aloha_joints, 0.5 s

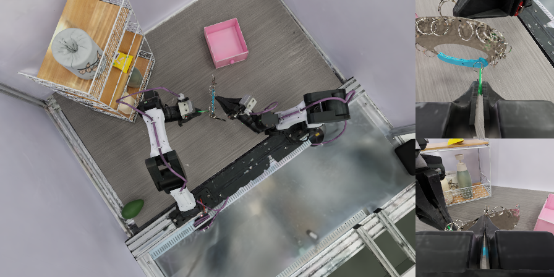R joints 61 93 23 86 42 -7, 285 -34 186, 93 30 20, 32 -95 -6, 2. L joints -17 118 91 -78 72 104, 297 56 134, -37 -88 -30, -93 37 4, 3. Camera 90 154 1181, 9 -6 -99, -58 -81 0
[-0.296, 2.066, 1.595, -1.368, 1.249, 1.810, 0.04, 1.063, 1.628, 0.403, 1.502, 0.730, -0.123, 0.03]

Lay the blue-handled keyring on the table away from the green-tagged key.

[-0.285, 2.073, 1.601, -1.341, 1.319, 1.808, 0.00, 1.091, 1.645, 0.412, 1.400, 0.675, -0.104, 0.00]
